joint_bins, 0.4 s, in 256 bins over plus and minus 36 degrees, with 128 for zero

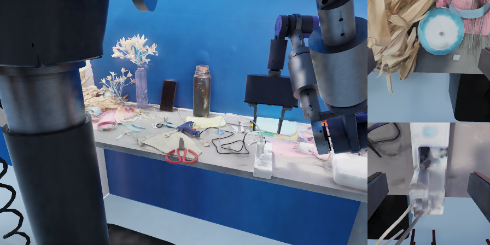R joints 120 -64 -85 -102 32 136 18, 396 -406 121, -6 1 -100, 4 -100 -1, 68. L joints 59 81 -91 -109 -13 140 -20, 410 479 147, -1 2 -100, 1 -100 -2, 90. Camera -386 -418 426, 87 33 -36, 36 -93 0

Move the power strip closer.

102 128 123 138 124 92 123 193 128 128 128 128 128 128 128 254
